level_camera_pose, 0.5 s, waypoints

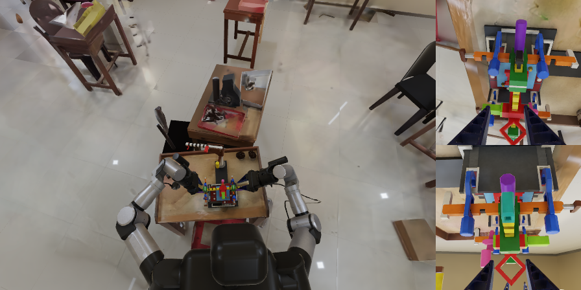R 102 1146 384, -70 71 -2, 4 1 -100, 32. L -115 1117 363, 35 94 -3, -9 7 99, 35. Camera 1338, -2 87 50, 100 2 0
R525786346430571498504501400032 L471779341535594497491507599035

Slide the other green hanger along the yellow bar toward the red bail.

L472781344526597501497500600036
